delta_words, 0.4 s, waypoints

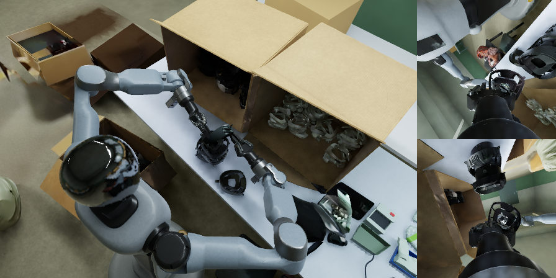R 101 1003 639, -60 -10 79, -75 -26 -60, 10. L -2 953 596, 53 31 -79, 40 73 56, 22. Camera 1276, 0 85 52, 100 0 0

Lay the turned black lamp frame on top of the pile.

R down 10 near 21 tipnear 11 cw 8 tipleft 6 close 10 L left 40 up 15 away 77 tipaway 12 ccw 6 tipleft 6 open 1
